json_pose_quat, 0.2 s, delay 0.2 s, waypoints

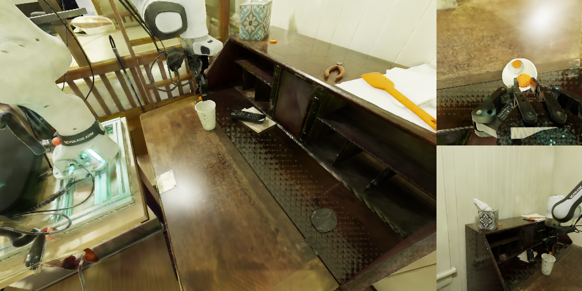R 441 -23 157, 0 0 -100, 19 98 0, 30. Camera 238 -633 526, 25 65 -72, 89 -45 -8
{"arm": {"position": [0.441, -0.023, 0.157], "rotation": [0.002, -0.096, -0.995, -0.002], "gripper": 0.030}}

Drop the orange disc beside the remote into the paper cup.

{"arm": {"position": [0.444, -0.025, 0.135], "rotation": [0.002, -0.095, -0.995, -0.002], "gripper": 0.000}}
